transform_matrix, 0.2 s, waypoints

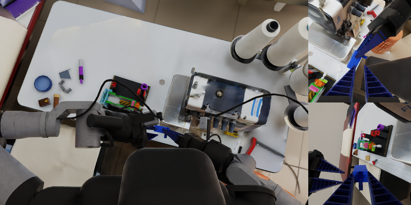R 221 -46 201, 52 78 -35, 6 -45 -89, 29. L 211 -5 237, -1 -68 -73, -96 -19 19, 20. Camera 145 -1 1159, 18 0 -98, 0 -100 0
right matrix: 0.851 0.060 0.522 0.221 -0.445 -0.445 0.777 -0.046 0.279 -0.893 -0.352 0.201; gripper: 0.029
left matrix: 0.265 -0.964 -0.011 0.211 -0.710 -0.188 -0.679 -0.005 0.653 0.188 -0.734 0.237; gripper: 0.020

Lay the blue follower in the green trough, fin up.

right matrix: 0.851 0.059 0.522 0.221 -0.445 -0.444 0.777 -0.046 0.278 -0.894 -0.352 0.201; gripper: 0.000
left matrix: 0.409 -0.913 -0.004 0.210 -0.621 -0.275 -0.734 -0.005 0.669 0.303 -0.679 0.236
